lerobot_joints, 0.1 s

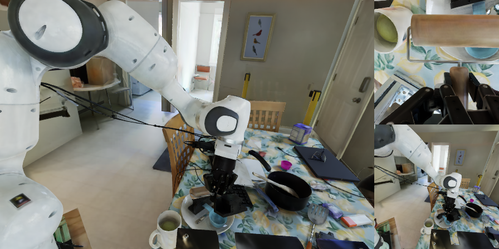R joints 25 15 -38 -120 0 119 91, 493 -135 172, -26 -10 -96, 94 -24 -23, 23. Camera 91 -407 655, 61 67 -41, 76 -65 6
{"j1.pos": 25.0, "j2.pos": 15.4, "j3.pos": -38.0, "j4.pos": -120.3, "j5.pos": 0.2, "j6.pos": 119.1, "j7.pos": 91.1, "grip.pos": 27}

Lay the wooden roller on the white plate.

{"j1.pos": 20.0, "j2.pos": 14.3, "j3.pos": -34.5, "j4.pos": -123.1, "j5.pos": 13.3, "j6.pos": 125.2, "j7.pos": 75.1, "grip.pos": 0}
